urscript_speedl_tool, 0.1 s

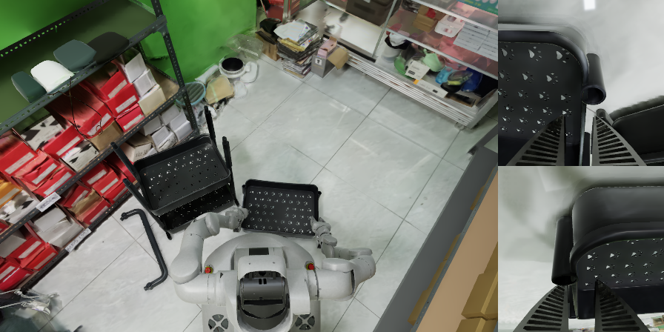R 372 1699 645, 2 71 71, -99 -8 10, 38. L -84 1695 701, 12 85 51, -99 8 11, 38. Camera 1786, -2 85 52, 100 3 0

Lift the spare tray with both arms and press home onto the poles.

speedl(in_tool([0.017, 0.000, 0.016, 0.03, 0.02, -0.03]), a=5) # right
rq_move(192) # right
speedl(in_tool([0.015, 0.004, 0.022, -0.03, 0.04, 0.04]), a=5) # left
rq_move(191) # left
